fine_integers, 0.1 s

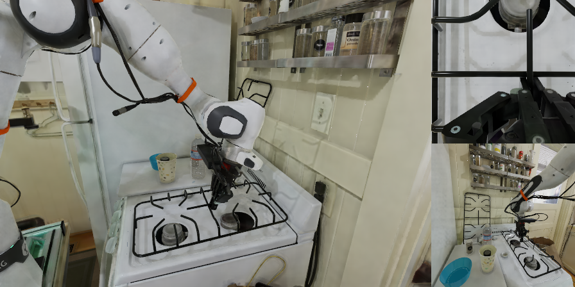R 536 -14 84, -33 7 -94, 18 98 1, 8. Camera 256 -550 508, 44 83 -34, 89 -46 2
53626,-1380,8382,-2490,-27859,-563,803

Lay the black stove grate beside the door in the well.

53186,-1358,7888,-2499,-27799,-547,0
